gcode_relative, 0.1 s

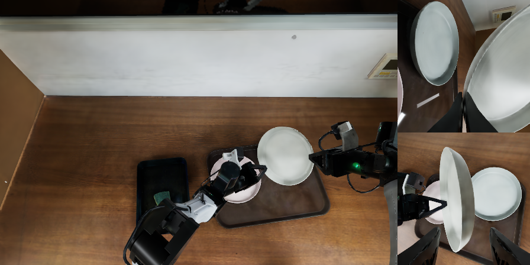R 370 -259 262, 48 43 -76, 34 -89 -29, 52. L 384 -131 118, 48 -83 -29, 2 -32 95, 4. Camera 75 59 933, 48 3 -88, 2 -100 -2

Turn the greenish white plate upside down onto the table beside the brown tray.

T1 G91 G1 X5.4 Y5.7 Z-9.1 A0.1 B-0.1 C0.1 S51.9
T2 G91 G1 X0.0 Y0.0 Z0.0 A0.0 B0.0 C0.0 S0.0
